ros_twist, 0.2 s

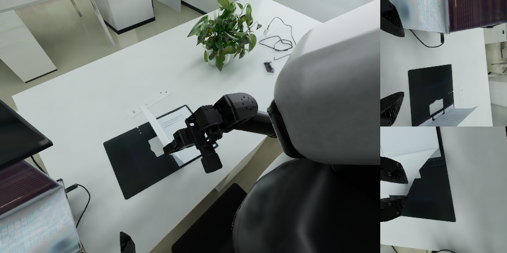R 383 44 185, 38 36 -85, 16 88 44, 21. L 270 345 254, 79 -20 -57, -26 -97 -2, 92. Camera 115 178 798, 41 -37 -83, -67 -75 0

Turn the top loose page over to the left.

right_twist: {linear: {x: 0.008, y: 0.029, z: 0.032}, angular: {x: 0.00, y: 0.00, z: 0.00}}
right_gripper: {position: 0.022}
left_twist: {linear: {x: 0.000, y: 0.000, z: 0.000}, angular: {x: 0.00, y: 0.00, z: 0.00}}
left_gripper: {position: 0.092}
